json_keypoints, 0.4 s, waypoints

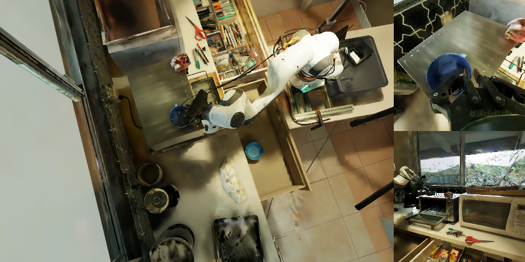R 779 162 534, 55 -45 -71, -68 -73 -7, 22. Camera 796 507 1773, -3 -18 -98, -98 19 0
{"arm": {"points": [713.1, 215.5, 618.5, 793.0, 177.2, 535.0, 764.5, 146.7, 532.2]}}

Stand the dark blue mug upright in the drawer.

{"arm": {"points": [718.3, 216.5, 615.7, 791.1, 169.8, 532.0, 777.4, 155.2, 530.5]}}
